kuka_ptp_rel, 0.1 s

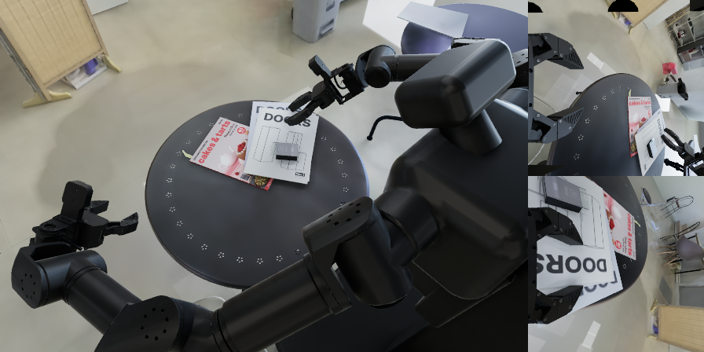R joints -44 -53 62 -85 -67 26 14, 569 -186 26, 48 56 -68, 60 -77 -21, 80. L joints -46 65 -44 -55 29 -3 -69, 539 444 139, 41 -58 -71, -88 -46 -13, 76. Camera -59 484 981, 43 -38 -82, -66 -75 0

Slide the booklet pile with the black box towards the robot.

R: PTP_REL {A1 1.66, A2 -0.89, A3 -0.49, A4 -2.44, A5 -1.37, A6 -0.94, A7 -3.12}
R: GRIP(79.6)
L: GRIP(75.6)
